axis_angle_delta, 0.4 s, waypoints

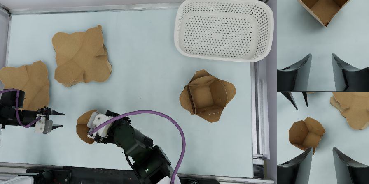R 260 2 211, 35 83 -42, 91 -41 -4, 41. L 255 223 93, -9 -76 -64, -99 11 0, 41. Camera 295 -193 872, 10 13 -99, 2 -99 -13

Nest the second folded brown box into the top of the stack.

right position: 3.4 3.2 -3.2; rotation: -0.22 0.51 -0.83 30.6; gripper: 4.0
left position: -0.1 0.2 0.0; rotation: 0.91 0.00 -0.41 0.8; gripper: 4.0
